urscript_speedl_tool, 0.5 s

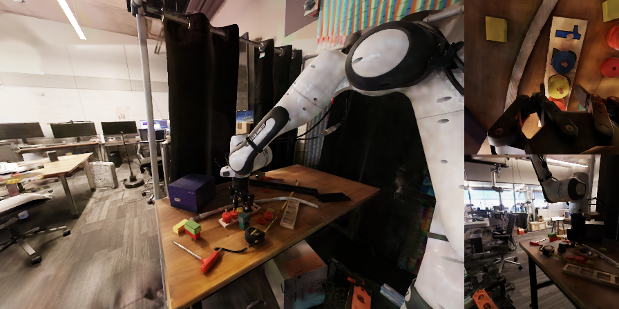R 28 420 637, 0 100 -1, 66 -1 -75, 51. Camera 457, -1 24 97, 100 3 0

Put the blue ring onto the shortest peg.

speedl(in_tool([0.047, 0.013, -0.038, 0.00, 0.00, -0.01]), a=5)
rq_move(95)
